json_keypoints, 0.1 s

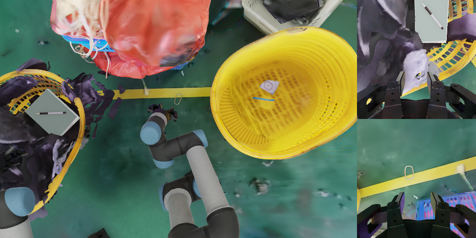R 383 -341 171, 30 -39 -87, 78 62 -1, 42. L 474 202 455, 5 -20 -98, 25 -95 20, 35. Camera 194 -284 1460, 9 -6 -99, -54 -84 0
{"right": {"points": [346.1, -293.3, 275.0, 358.2, -359.9, 171.2, 407.0, -321.4, 170.7]}, "left": {"points": [468.0, 225.9, 572.2, 481.1, 176.0, 460.4, 467.4, 228.4, 449.1]}}

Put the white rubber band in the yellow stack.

{"right": {"points": [372.4, -336.7, 202.6, 384.5, -403.3, 98.7, 433.1, -364.8, 98.3]}, "left": {"points": [468.0, 225.8, 572.1, 481.1, 176.0, 460.3, 467.5, 228.2, 449.0]}}
